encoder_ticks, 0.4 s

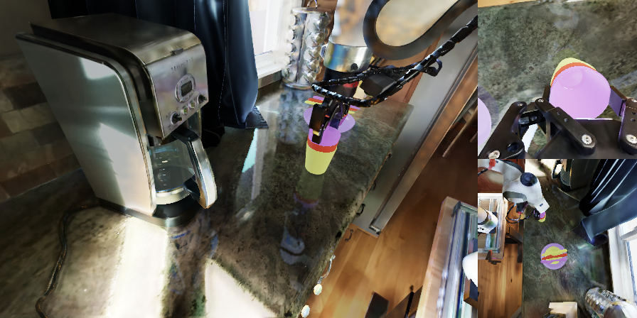R joints 3 -13 -2 -147 -1 135 7, 433 7 114, 0 -1 -100, 9 100 -1, 77. Camera 267 534 420, 52 -60 -61, -75 -66 2
2078,1906,2029,375,2034,3588,2122,77

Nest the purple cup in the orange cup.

2075,1907,2030,380,2036,3584,2120,37
